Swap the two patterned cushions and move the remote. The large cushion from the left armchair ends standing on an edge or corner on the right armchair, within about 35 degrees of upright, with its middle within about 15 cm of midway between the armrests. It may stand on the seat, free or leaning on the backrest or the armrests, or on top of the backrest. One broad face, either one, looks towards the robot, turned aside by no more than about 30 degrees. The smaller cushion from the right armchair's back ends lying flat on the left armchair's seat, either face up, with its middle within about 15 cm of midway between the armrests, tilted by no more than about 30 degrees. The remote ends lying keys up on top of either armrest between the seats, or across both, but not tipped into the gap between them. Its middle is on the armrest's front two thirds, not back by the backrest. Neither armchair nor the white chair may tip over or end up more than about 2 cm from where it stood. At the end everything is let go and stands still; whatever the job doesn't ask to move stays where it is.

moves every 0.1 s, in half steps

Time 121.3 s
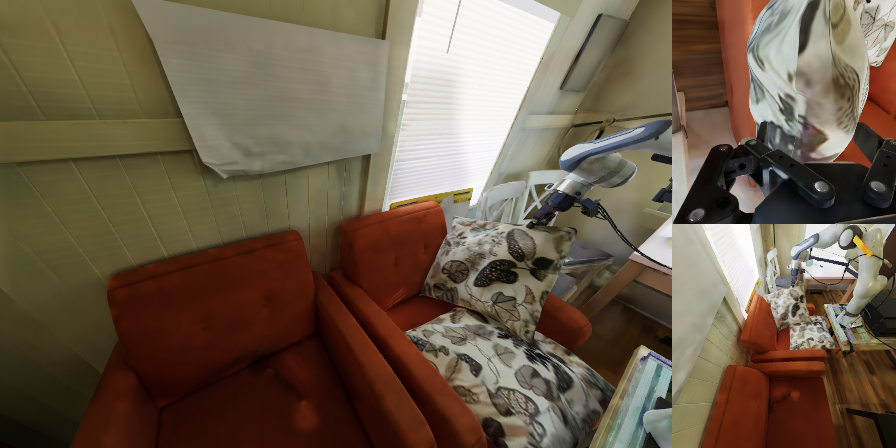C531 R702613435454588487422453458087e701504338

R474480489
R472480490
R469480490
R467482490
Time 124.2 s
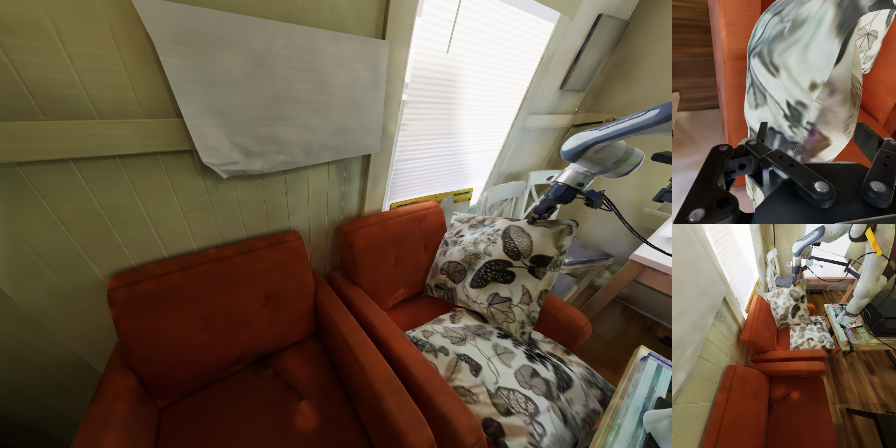C531 R692603427458590486422457455087e694493330

R446490492499508506500
R444490491499508506500
R442490490499508506500
R443492488499508506500
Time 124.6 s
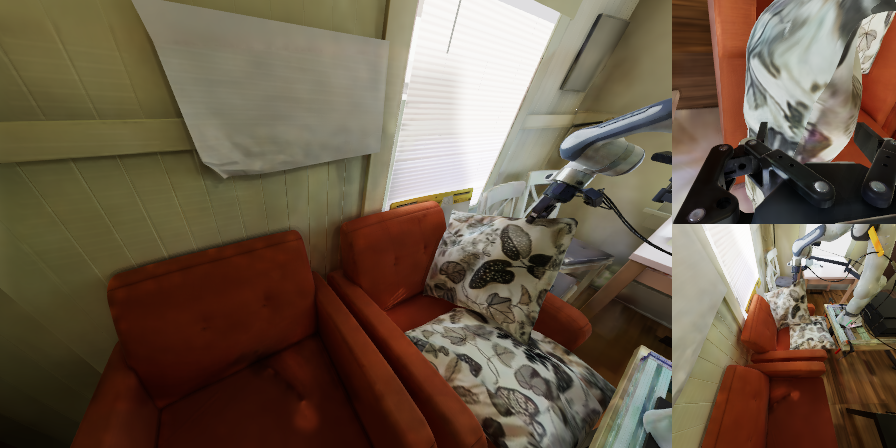C531 R689601426460590486422458454087e693491328

R441492487496508507500
R443494488496508507500
R441496487496508507500
R442498485498508508500
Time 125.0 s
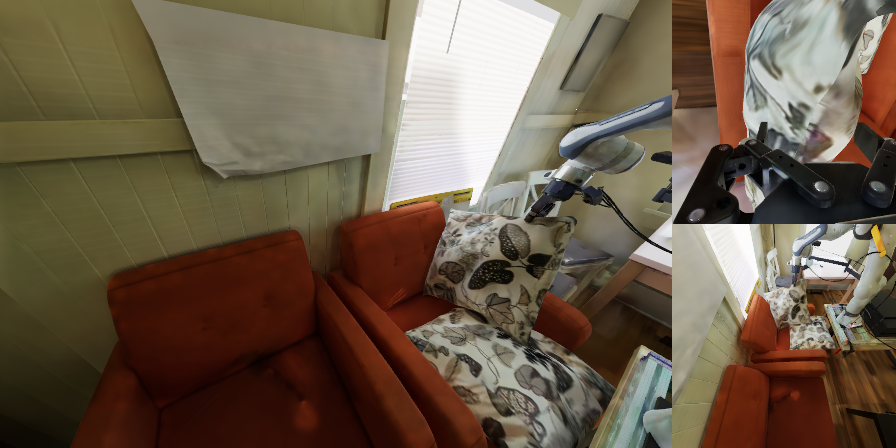C531 R686600425460591486422459453087e691489326

R442498485498508508500
R441498483496508507500
R440500482496508507500
R440500482496508507500
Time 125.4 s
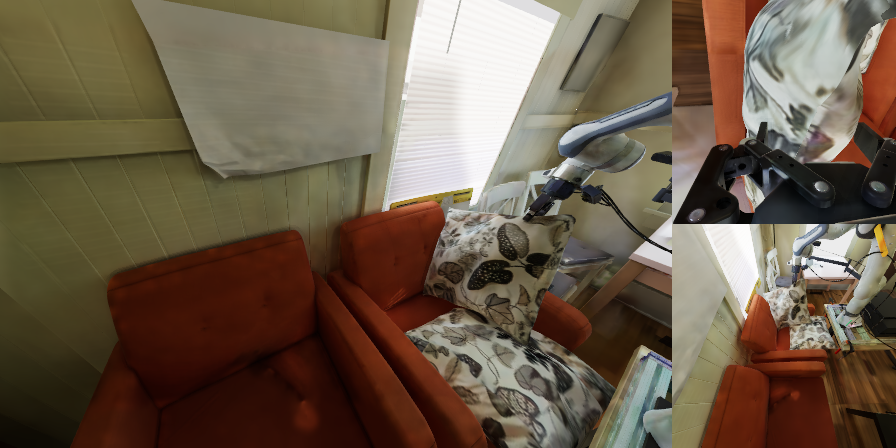C531 R683598424461591488421460453087e689487324

R439502479496508507500
R439502479496508507500
R440504477495508506500
R440506477494508508500
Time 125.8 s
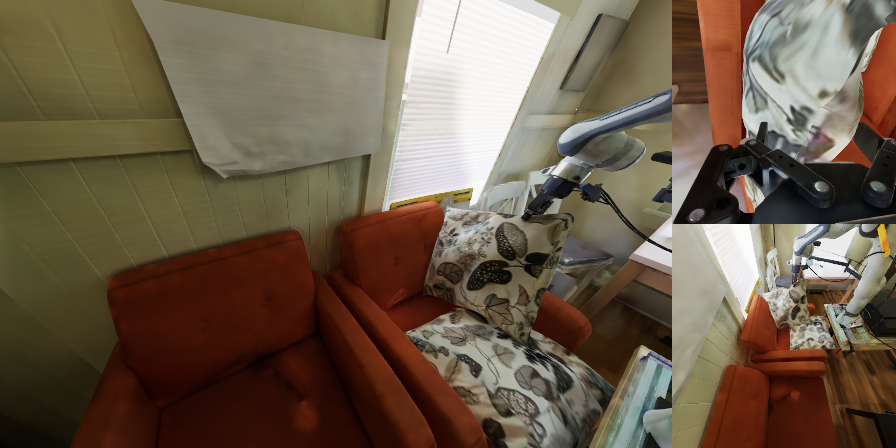C531 R680596423462592489421462452087e687485322

R439506475494508508500
R441508476494508508500
R440510473494508508500
R440512473494508508500
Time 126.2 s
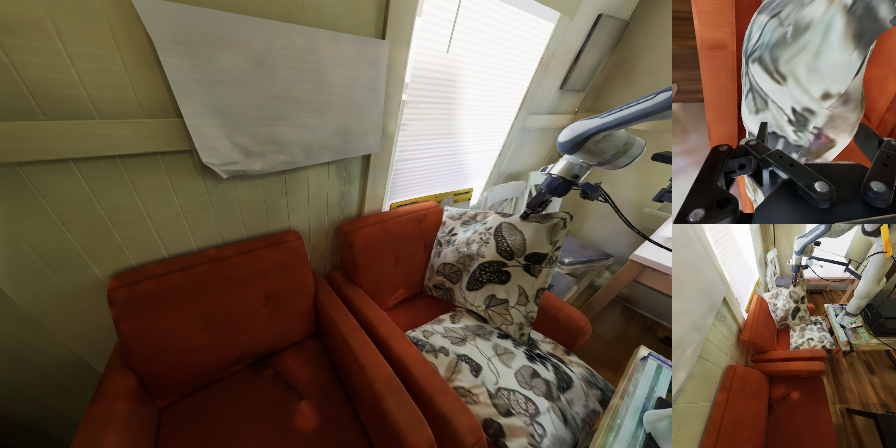C531 R677595422463592489421463452087e686484320

R441512471494508508500
R444514473494508508500
R444516473494508508500
R445516471492508507500
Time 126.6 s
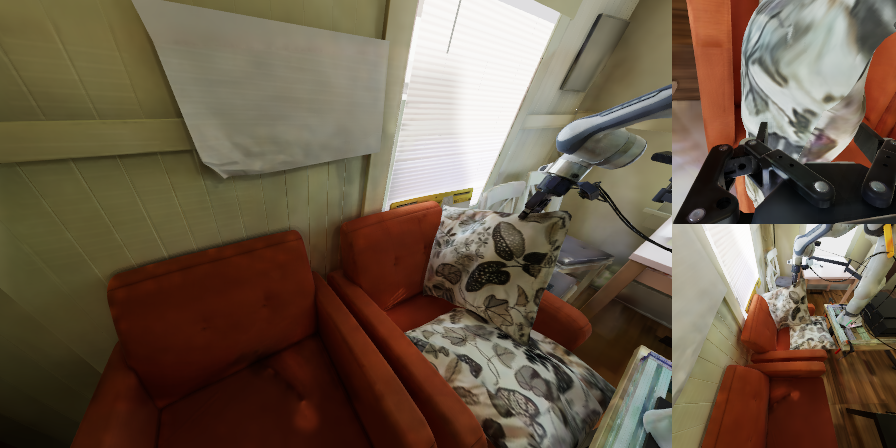C531 R675594421463593491421464451088e684483318

R443516470492508507500
R445518471491508509500
R450520471491508509500
R455522474491508509500
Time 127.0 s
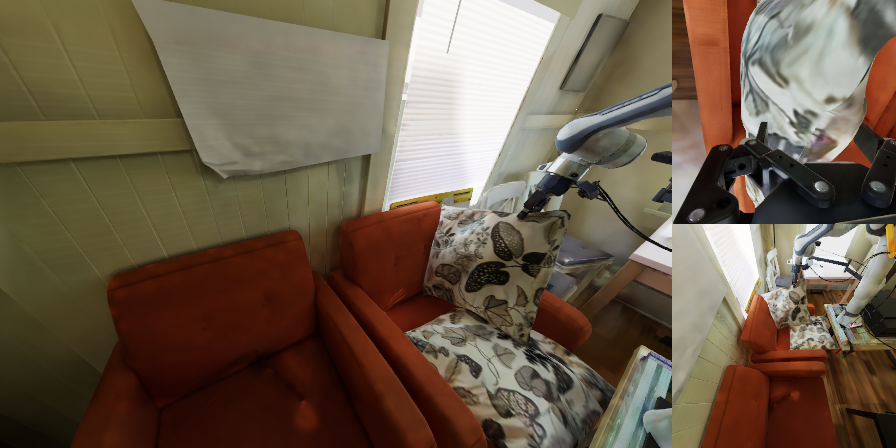C531 R673593420464593491421464451088e683482317

R458524476491508509500
R458524476491508509500
R460524477490508511500
R460524477490508511500
R460524477491506509500
R460524477491506509500
R455522474491506509500
R451520472492506507500
R446520469493506505500
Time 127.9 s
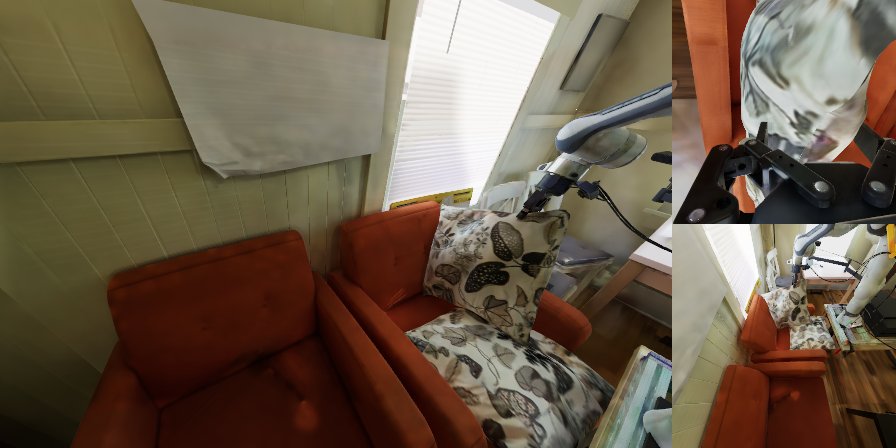C531 R672593420464593492421465451088e683481316

R442518468493504505500
R446520469491506504500
R447520468491506504500
R450522467491506504500
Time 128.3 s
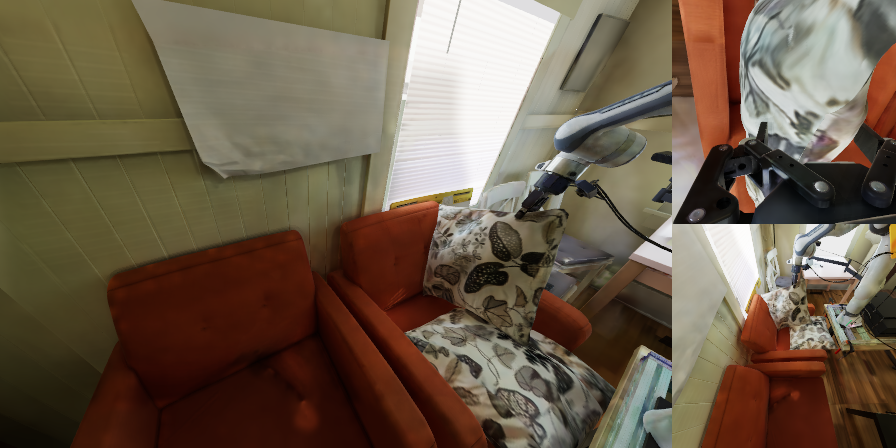C531 R669592419465593492420466450088e681480314

R450522467491506504500
R449522464491504504500
R452524466491506504500
R452524466491506504500
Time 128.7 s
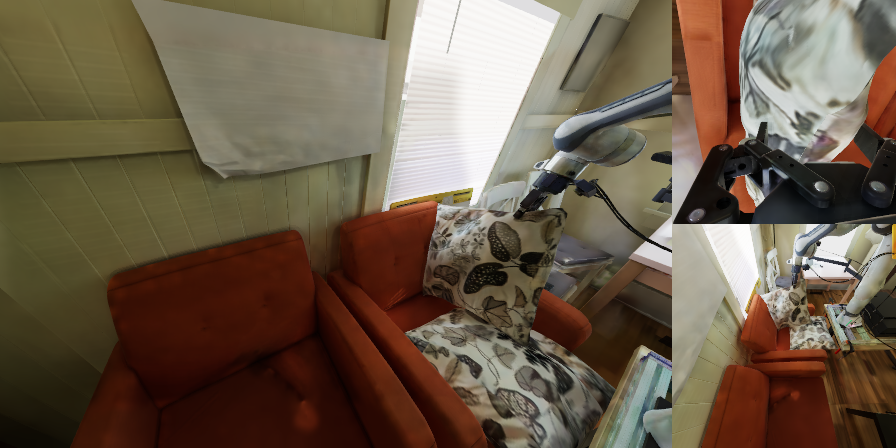C531 R667591418466594493421468449088e680480313

R451524465492506503500
R450524462492504503500
R450524462492504503500
R453526464491506504500
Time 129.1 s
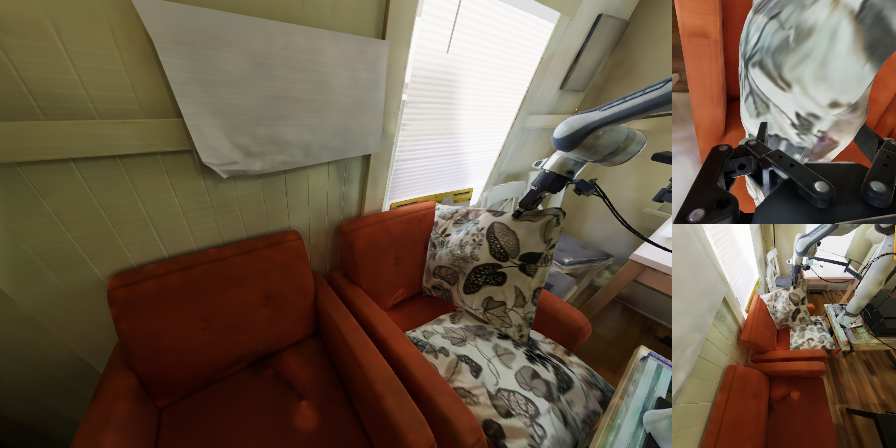C531 R664590417468594494421470447088e679479311

R456528463489506503500
R456528463489506503500
R454528462490506502500
R452528462490504502500
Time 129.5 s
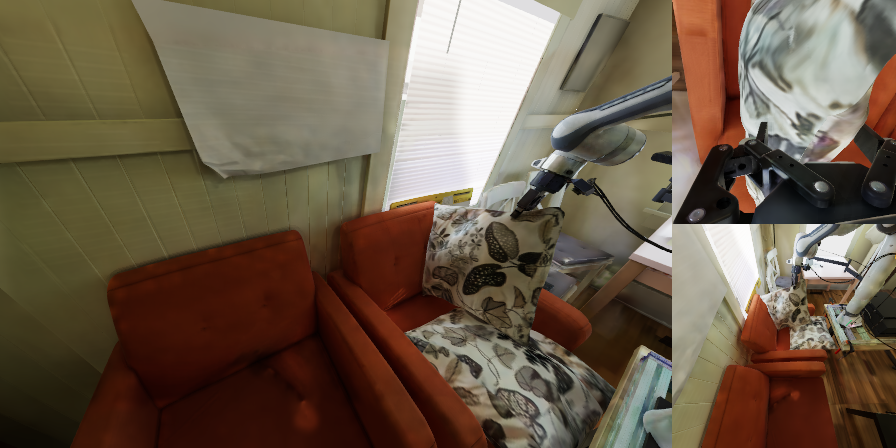C531 R662589417469595495421471447088e678478309

R457530462490506502500
R457530462490504502500
R458530460490504502500
R456530459491504500500
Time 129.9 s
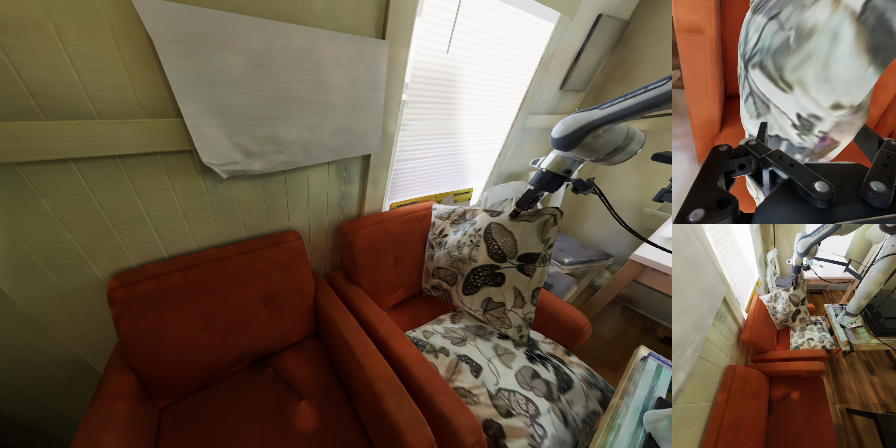C531 R660589415470595496421473446088e677477307

R456530459491506500500
R460532461490506502500
R462532460488506501500
R462534460488506501500
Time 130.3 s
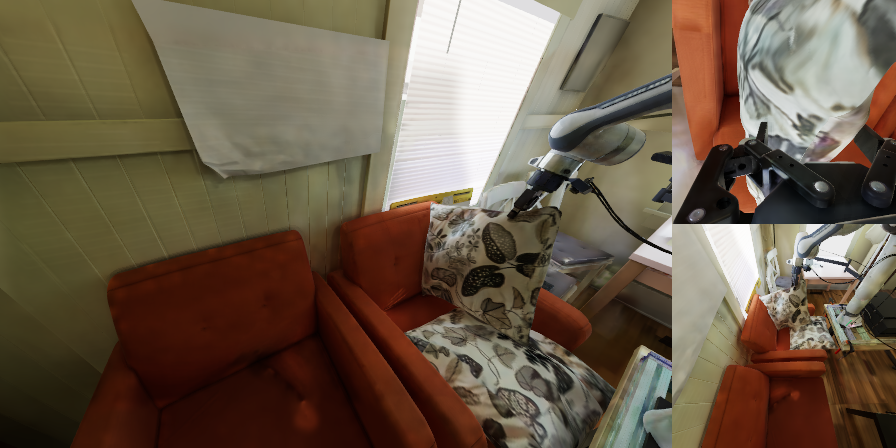C531 R657588414471596497421474445088e675477306

R461534459489504499500
R459534458489504499500
R463534458489504499500
R466536457489504499500
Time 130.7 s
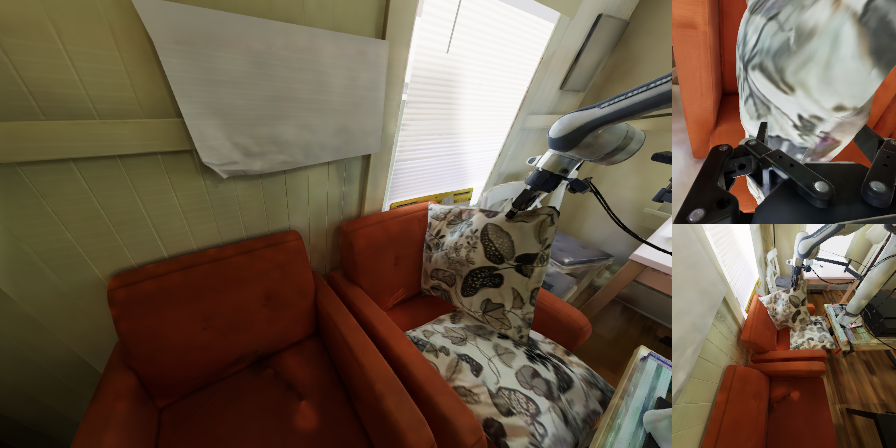C531 R655587413472596498421476444088e674476304

R466536457489504499500
R466536457490504497500
R464536456490504497500
R468538458489506499500
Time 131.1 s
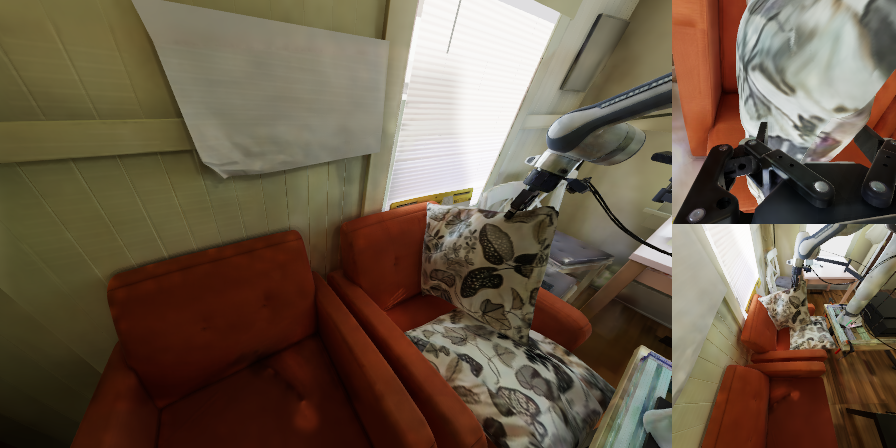C531 R652587412473596499421477443088e673476302

R469538456490504497500
R469538456488504496500
R467538456488504496500
R465540455488504496500
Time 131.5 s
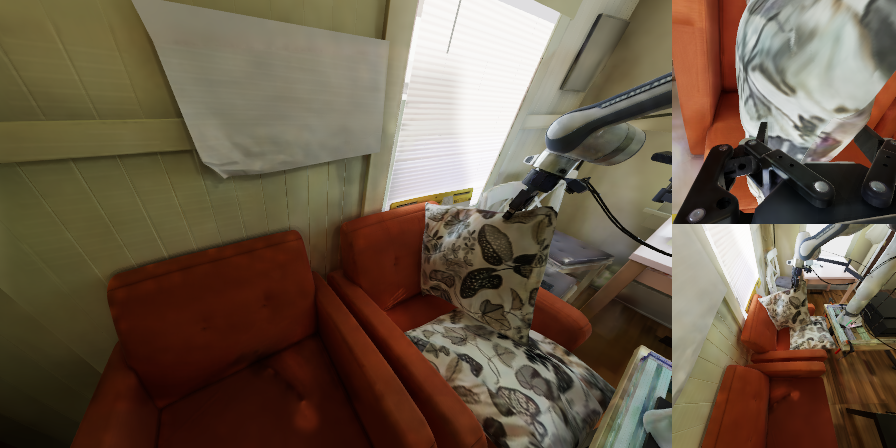C531 R650587411474597500421479442088e672475300

R469540456488504498500
R470540455490504497500
R470542455488504496500
R468542454488504496500
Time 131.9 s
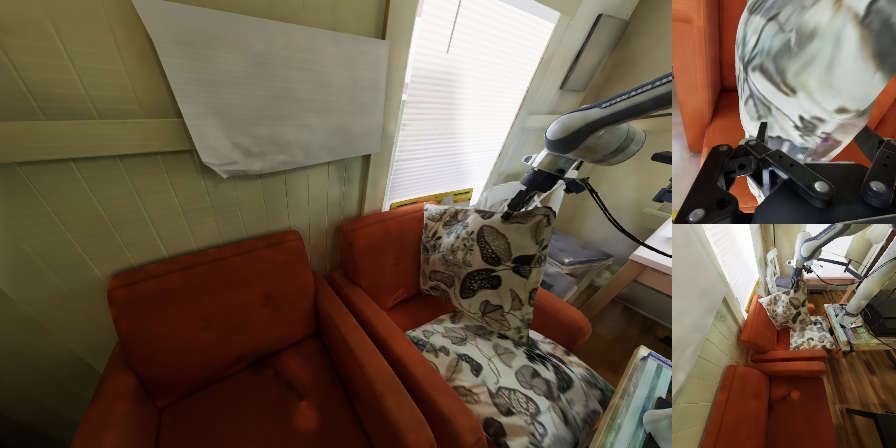C531 R648586410476597501421481442088e671475299

R466542453488504496500
R472542454488504496500
R472544454488506496500
R473544452488506496500
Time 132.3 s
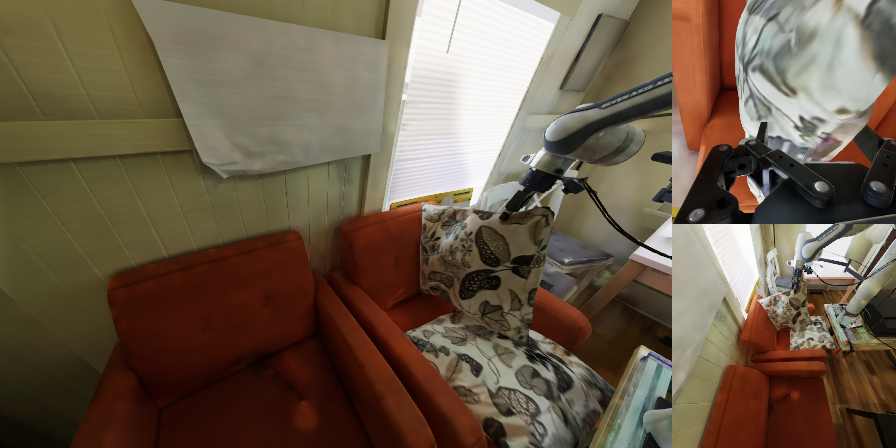C531 R646586409477597502421483441088e670474297

R471544451488504496500
R470546450488504496500
R473546452488504496500
R474546450488504496500
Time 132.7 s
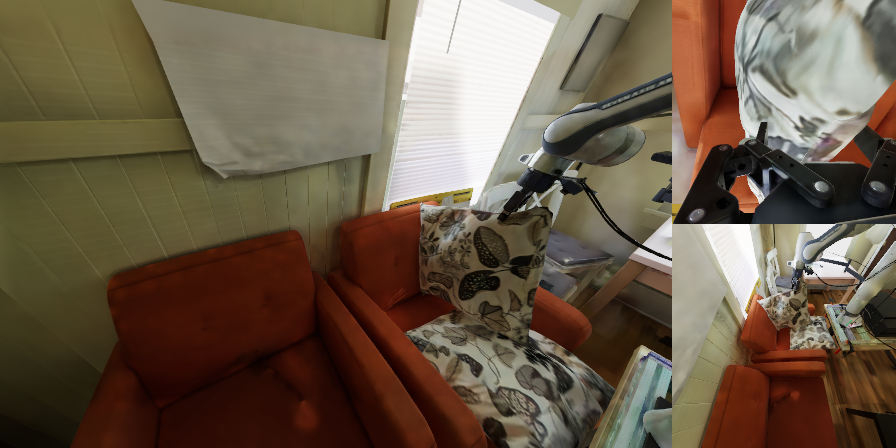C531 R643586408479598503422485440088e669474295

R474548450487504495500
R472548449487504495500
R473548448487504495500
R477548449486506497500
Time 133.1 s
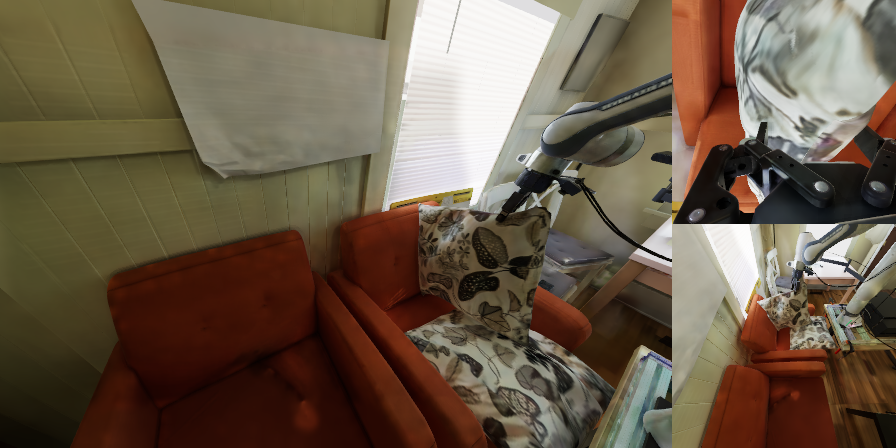C531 R641585407480598504422487439088e669474294

R482550452486506497500
R487550455485506499500
R489550456485506499500
R491550457485506499500
R489550456485506499500
R489550456485506499500
R489550456485506499500
R491550457485506499500
R486550454486506497500
R480550451487506495500
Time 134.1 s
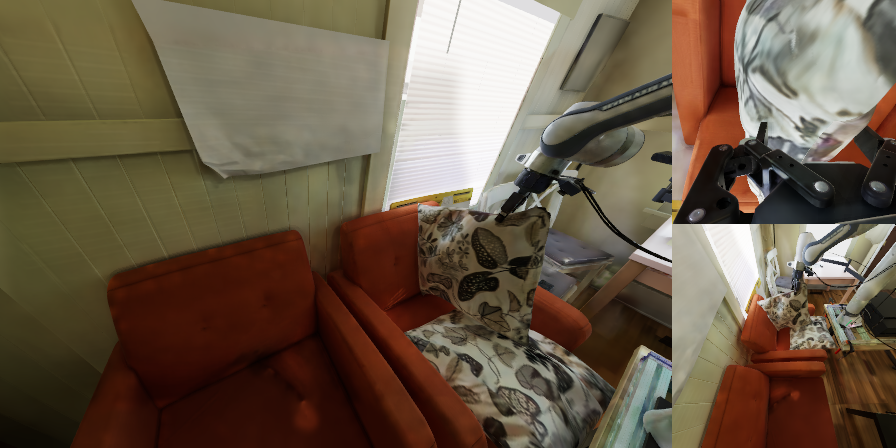C531 R640585406481598505422488439088e668474293

R475548449489504494500
R474548446489504494500
R474548446490504493500
R477548445490504493500
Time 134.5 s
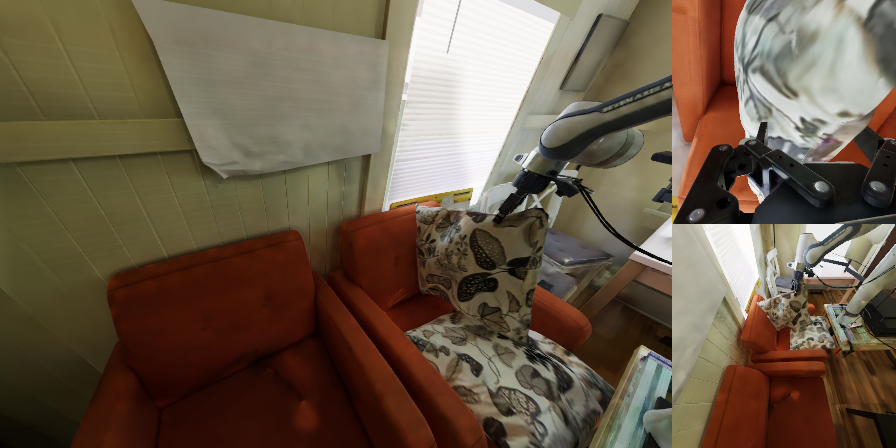C531 R637585405483598506422491438088e667474291

R479548446490504493500
R480548447490504493500
R482548448489504492500
R482548448489504492500
